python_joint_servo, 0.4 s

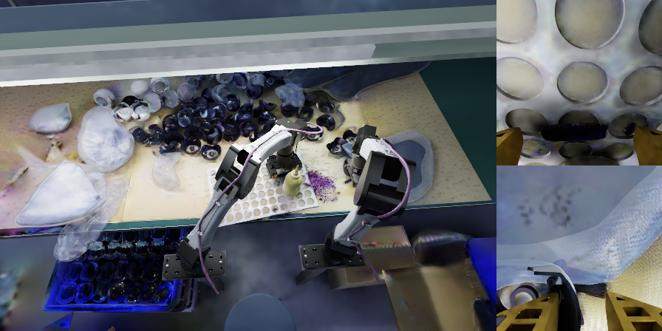R joints -23 97 57 -43 13 62, 267 -381 37, 1 -25 -97, -100 -8 1, 28. L joints -44 142 122 -74 7 -57, 318 -108 22, -13 -4 -99, 23 -97 1, 71. Camera -160 41 921, 50 -1 -86, -6 -100 -2
right.servo_j([-0.393, 1.698, 0.992, -0.753, 0.231, 1.079])
right.gripper.move(0.028)
left.servo_j([-0.769, 2.476, 2.136, -1.296, 0.123, -0.997])
left.gripper.move(0.071)

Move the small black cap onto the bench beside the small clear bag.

left.servo_j([-0.771, 2.487, 2.157, -1.335, 0.119, -0.998])
left.gripper.move(0.070)
